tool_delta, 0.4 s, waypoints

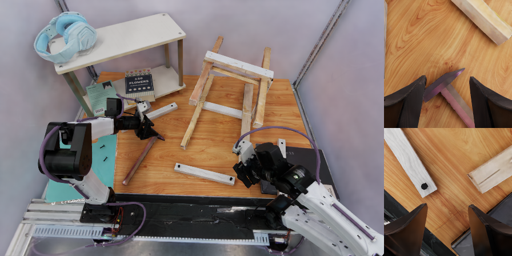R 221 751 320, -40 76 52, 69 -12 71, 56. L -145 768 522, 83 44 34, 42 -10 -90, 51. Camera 846, 2 82 57, 100 -3 0

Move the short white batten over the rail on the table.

R569423562534470456499 L487404446540447522501
